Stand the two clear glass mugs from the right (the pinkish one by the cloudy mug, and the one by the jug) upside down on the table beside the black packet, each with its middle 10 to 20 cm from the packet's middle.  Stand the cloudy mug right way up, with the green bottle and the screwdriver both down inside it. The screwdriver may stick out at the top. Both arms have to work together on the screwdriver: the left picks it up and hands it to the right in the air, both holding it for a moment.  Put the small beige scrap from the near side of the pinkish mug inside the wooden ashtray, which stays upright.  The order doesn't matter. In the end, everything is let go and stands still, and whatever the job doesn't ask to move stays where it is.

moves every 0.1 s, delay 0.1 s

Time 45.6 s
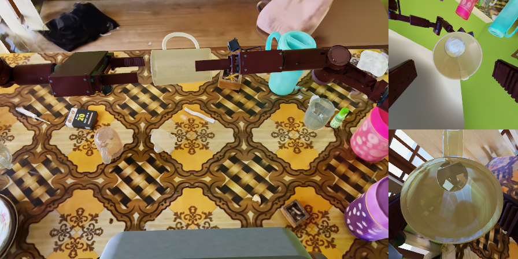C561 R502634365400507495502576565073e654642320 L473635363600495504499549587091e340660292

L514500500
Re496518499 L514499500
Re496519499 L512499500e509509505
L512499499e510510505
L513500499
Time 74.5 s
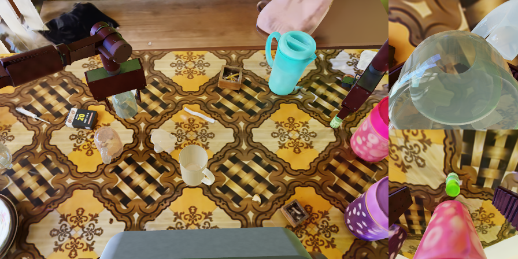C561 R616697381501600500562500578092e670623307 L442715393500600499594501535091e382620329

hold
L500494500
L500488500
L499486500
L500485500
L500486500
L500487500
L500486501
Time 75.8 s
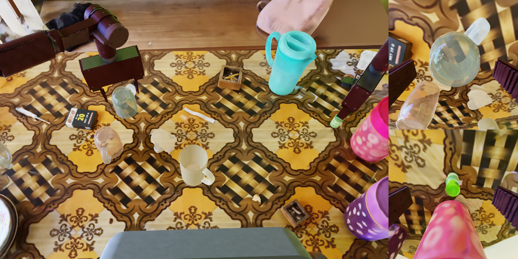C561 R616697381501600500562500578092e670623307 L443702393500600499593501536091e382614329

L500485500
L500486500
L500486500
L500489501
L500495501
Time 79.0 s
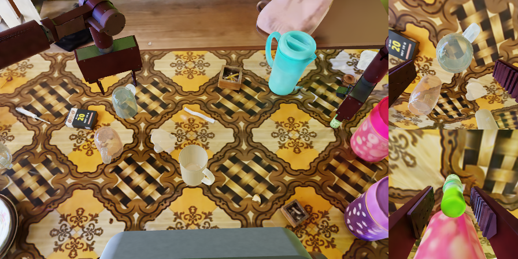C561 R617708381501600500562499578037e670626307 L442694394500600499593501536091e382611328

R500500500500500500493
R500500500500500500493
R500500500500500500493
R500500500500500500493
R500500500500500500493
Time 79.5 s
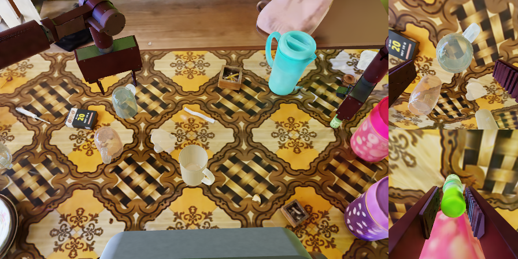C561 R617708381501600500562499578025e670626307 L442694394500600499593501536091e382611328

R500500500500500500493
R500500500500500500493
R500500500500500500493
R500500500500500500495
R500500500500500500495
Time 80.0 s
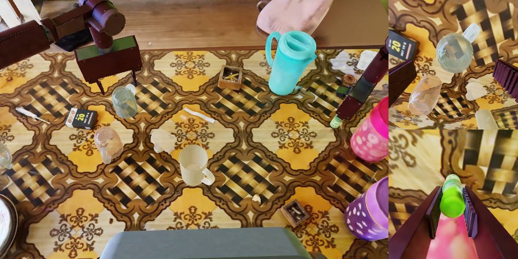C561 R617708381501600500562499578020e670626307 L442694394500600499593501536091e382611328

R500494500500500500506
R500488500
R500487499
R500488500
R500494500
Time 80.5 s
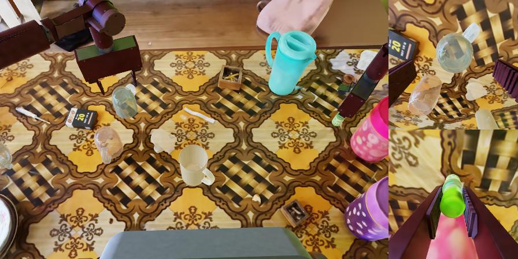C561 R617705381501600500562499578020e670625307 L442694394500600499593501536091e382611328

hold
hold
hold
R493498502e497500503
R473493505500497501500e489500514
R446487506500494502500e478500526
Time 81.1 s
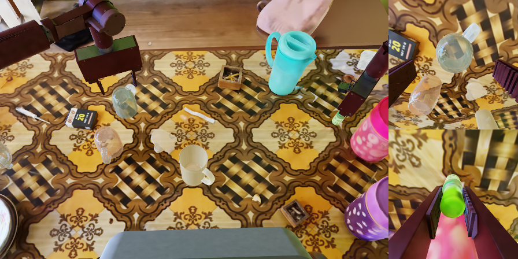C561 R615703381501600499562500579020e667625310 L442694394500600499593501536091e382611328

R423481505500492502500e465500537
R404476500500489501500e453499545
R391471491500487501500e441497547
R385468480500486501500e432496545
R384466467500486501500e425494540
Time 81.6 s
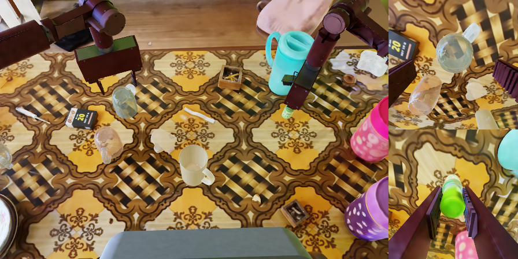C561 R567691378499600499547501588020e644624328 L442694394500600499593501536091e382611328

R389466456500486500500e421493533
R399468448500486499500e420492525
R412471443500486499500e424492516
R427475443501488499500e432492508
R443480449501490499500e443494503
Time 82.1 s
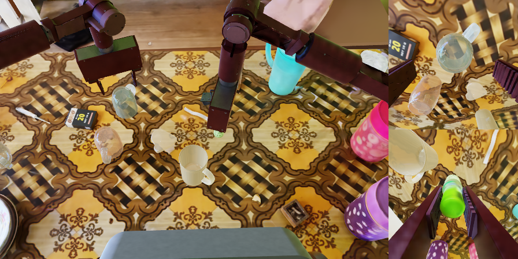C561 R511672347500600499522501597020e602620341 L442694394500600499593501536091e382611328

R460486460501492499500e458496500
R478492475500495500500e475497499
R492497491e492499499
hold
hold
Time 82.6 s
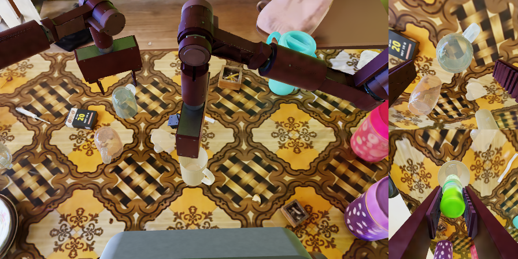C561 R500668335500600500514500599020e587619340 L442694394500600499593501536091e382611328

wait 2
R500506500501500499500
R500512501501500498500
R500508501
R500508500
R500512500
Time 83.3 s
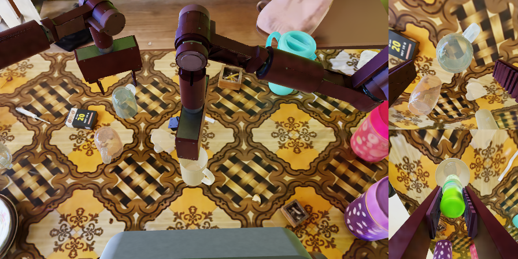C561 R501671335502600501514499599020e587620340 L442694394500600499593501536091e382611328

R500514500
R500514500
R501514500
R501514500
R500514500
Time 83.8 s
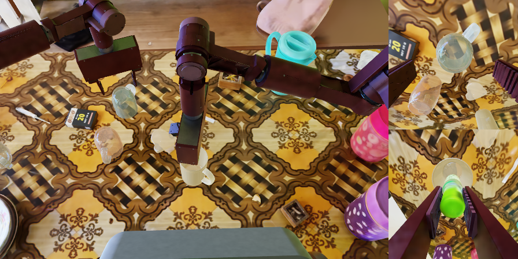C561 R501678335502600501514499599020e588623341 L442694394500600499593501536091e382611328

R500512500
R500512500
R500513500
R500514500
R500514500
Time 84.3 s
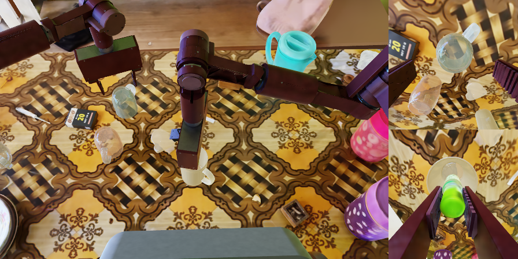C561 R501685335502600501515499599020e589627341 L442694394500600499593500536091e382611328

R500514500
R500514500
R500514499
R500512499
R500512500
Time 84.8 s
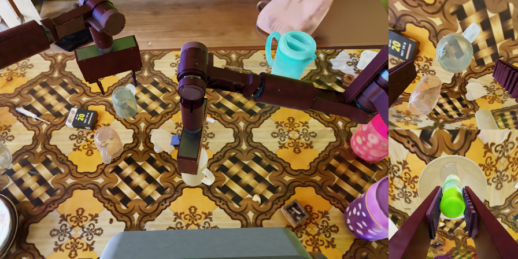C561 R501693335502600500514499599020e589631341 L442694394500600499593500536091e382611328

R500513500
R500514500
R500514500
R500514500
R501514500
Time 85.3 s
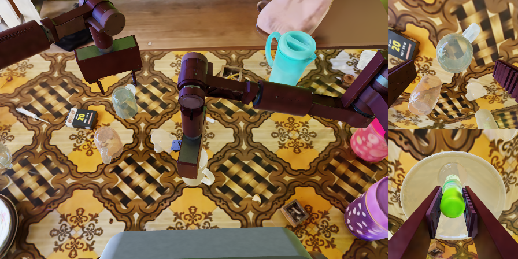C561 R501700335502600501514499599020e590635340 L442694394500600499593500536091e382611328

R500514500
R500512500
R500508500
R500505500
R500504500
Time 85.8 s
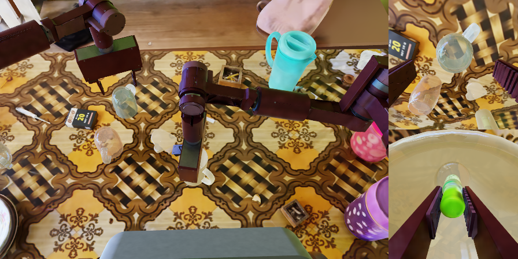C561 R501705335502600501514499599020e590638340 L442694394500600499593500536091e382611328

R500504500
R500502500500500500514
R500500500500500500510
hold
hold
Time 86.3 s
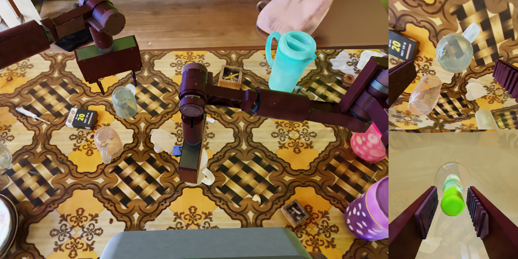C561 R501707335502600501514499599031e590638340 L442694394500600499593500536091e382611328

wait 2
R500494500
R500488500
R500486500
R500486500
R500487500
R500492500
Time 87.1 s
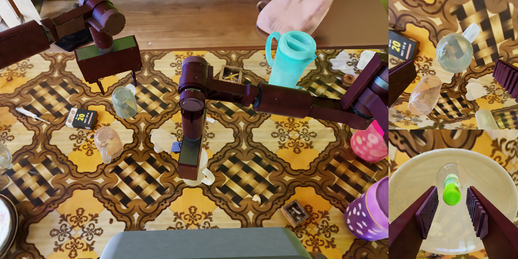C561 R500701335502600501514499599031e590636340 L442694394500600499593500536091e382611328

R499491500
R499488500
R500486500
R500486500
R500486500
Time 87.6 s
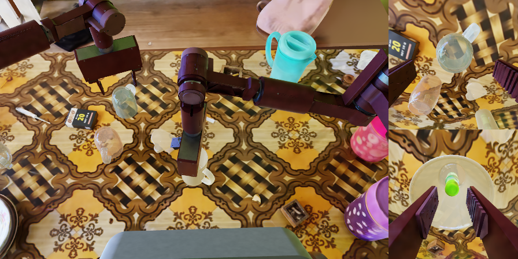C561 R500694336502600501514499599031e589632341 L442694394500600499593500536091e382611328

R500491500
R500492500500500500511
R500488500500500500511
R499486500
R499490500
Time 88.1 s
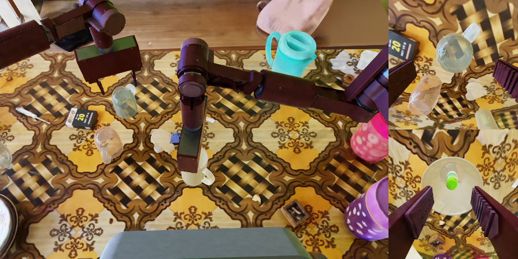C561 R500689335502600501514499599042e589629341 L442694394500600499593500536091e382611328

R500496500
hold
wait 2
L489503503500497500500e494500498
L458510511501489500500e477501493
L420518518501479501500e457503485
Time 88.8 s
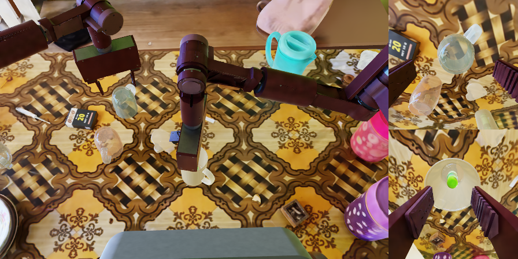C561 R500687335502600501514499599042e589628341 L439695394500600499592500539091e378611326

L391526516501471500500e444505477
L375532506501468500500e437507469
L372535493500468500500e439509464
L385535483499470499500e447510463
L410530478499476499500e460509468
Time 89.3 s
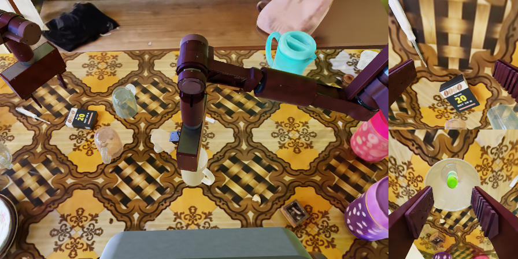C561 R500687335502600501514499599042e589628341 L378710394499600500558500581091e351614312

L445519483499485499500e476505479
L479507493500495500500e491502492
L497501499
hold
hold
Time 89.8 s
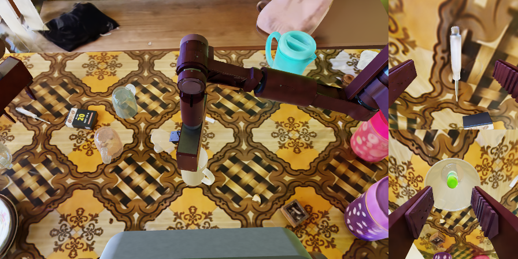C561 R500687335502600501514499599042e589628341 L359718388500600499543501590091e342616303

hold
L500502501500499500494
L501504501500499500494
L501505500499499500489
L501505500500500500489
L501505499500500500489
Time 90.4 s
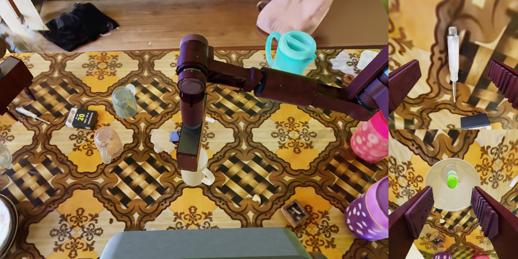C561 R500687335502600501514499599042e589628341 L359718389500600500542500591078e342616304

L500504499500499500489
L500503500500500500489
L500503500500500500489
L501503500500499500489
L501503500500500500489
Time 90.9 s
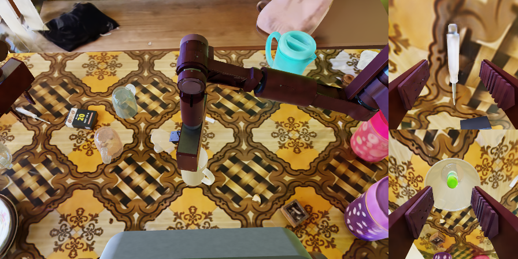C561 R500687335502600501514499599042e589628341 L360720388500600500541500591055e342617304

L500503500499500500489
L500503500500500500489
L501503500500500500490
L500502500500500500494
L500502499
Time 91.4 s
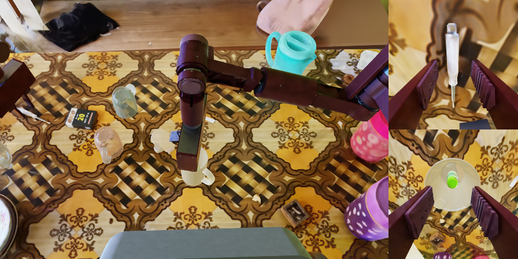C561 R500687335502600501514499599042e589628341 L360721389500600500540500592037e342618305

L500502500
L500503500
L501503499499499500500
L501502500
hold
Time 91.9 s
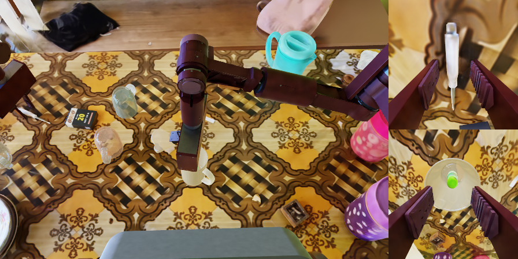C561 R500687335502600501514499599042e589628341 L360722389500600500540500592036e343618305

hold
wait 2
L499503498501500499494
L498506497501501499494
L499505497
L500503499
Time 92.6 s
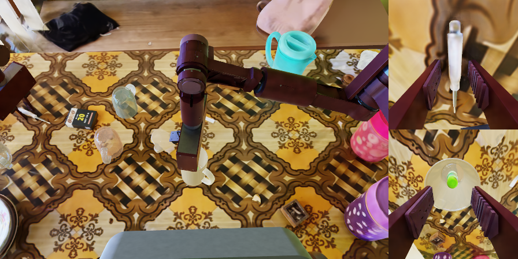C561 R500687335502600501514499599042e589628341 L360724388501600500540500592031e342619304

L500503500
L500502500500500500494
L500500500500500500494
L500500500500500500489
L500500500500500500489
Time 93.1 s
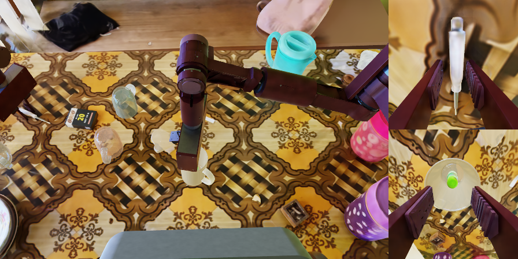C561 R500687335502600501514499599042e589628341 L360725388501600500540500592023e342619304

L500500500500500500489
L500500500500500500491
L500500500500500500493
L500500500500500500495
L500500500500500500495
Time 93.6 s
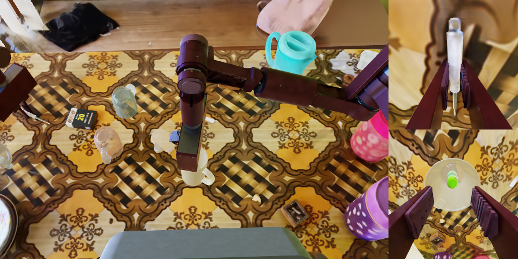C561 R500687335502600501514499599042e589628341 L360725388501600500540500592011e342619304

L500494500500500500504
L500488500
L500486500
L500488501
L500494501500519500500
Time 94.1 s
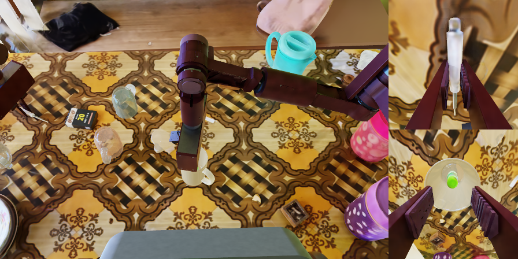C561 R500687335502600501514499599042e589628341 L359721387501600500540500592011e341618303

L500498500500537500500
L500500499500540500500
L500500499500540500500
L500500500500540500500
L500500500500540500500
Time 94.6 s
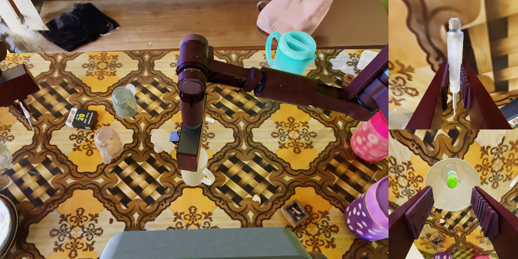C561 R500687335502600501514499599042e589628341 L360720388501600499593499537011e341619303

L499500500500540500500
L499500500500540500500
L500501499500521500500
L500501499500503500500
hold
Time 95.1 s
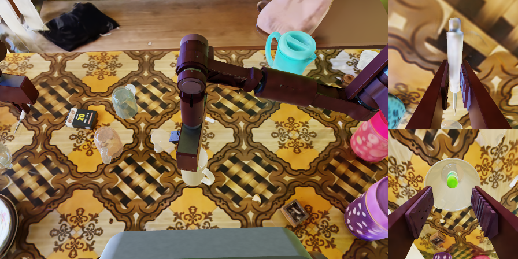C561 R500687335502600501514499599042e589628341 L360720388501600499599499486011e341620303

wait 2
L509497501501502498500e499499499
L534487505504509494500e498497497
L565472507509517488500e495494494
L590457503513524483500e493491491
L605441495516529481500e492490489
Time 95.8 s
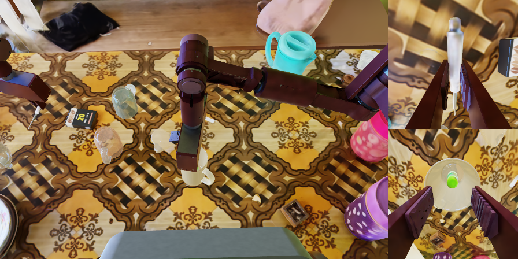C561 R500687335502600501514499599042e589628341 L386709391518598509591487462011e339618300

L612428482519532481500e491490488
L610420467521532482500e491490487
L600419454521531483500e491491487
L585426446520529485500e492492488
L566438446517525489500e494494490
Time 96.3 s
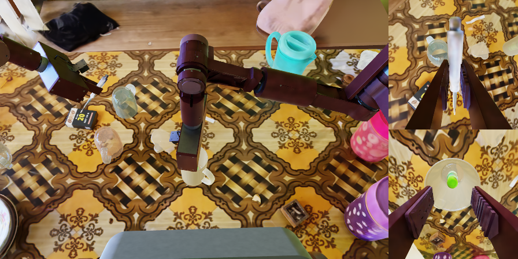C561 R500687335502600501514499599042e589628341 L443669374558579521547489412011e335614294

L546454454514518492500e495496493
L526474471508510495500e497498495
L508491490503504499500e499499498
L501499498
hold
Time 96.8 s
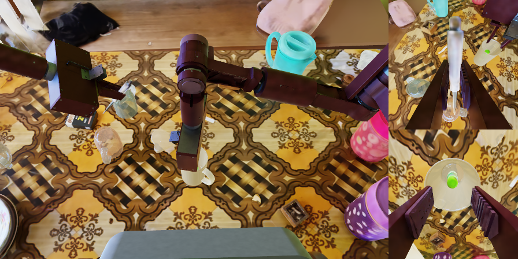C561 R500687335502600501514499599042e589628341 L457656361567571520530499405011e333612291

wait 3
R491494503497501504500e501499500
R469478513491501514500e503494500
R447453530486501527500e505488500
R436427547486503536500e507485500
R441412560490506539500e506484500
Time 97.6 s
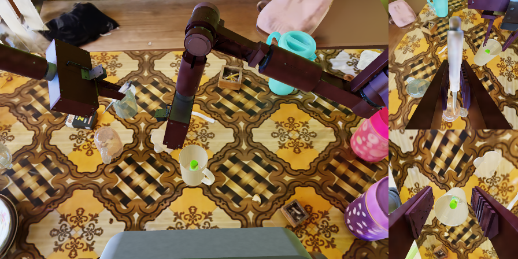C561 R484672344474595484512519597042e590625341 L457656361567571520530499405011e333612291

R457414561494507535500e506486500
R478441543497506523500e504491500
R494476517499503509500e502497500
R500496503
hold
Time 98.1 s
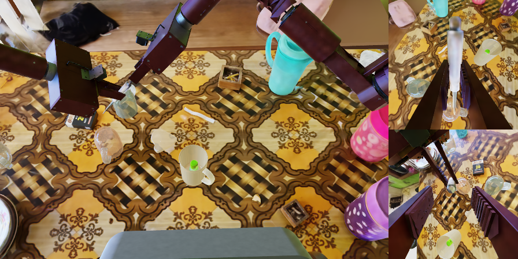C561 R467642365435573480509534594042e592620341 L457656361567571520530499405011e333612291

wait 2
R496505498500500499500
R493509496
R495506497
R495506498
R492509498
